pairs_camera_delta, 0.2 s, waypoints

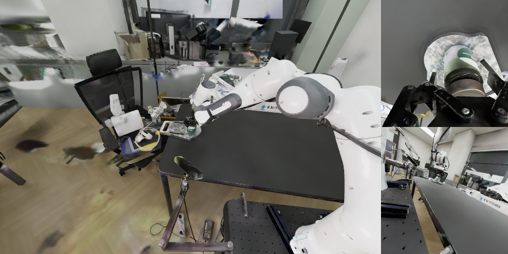R 14 -20 1019, -20 53 82, -80 39 -45, 83. Camera 757, 1 -75 -66

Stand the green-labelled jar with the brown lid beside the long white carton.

position x=-3 y=-1 z=+2 rotation rx=+0.4 ry=+0.5 rz=+1.7
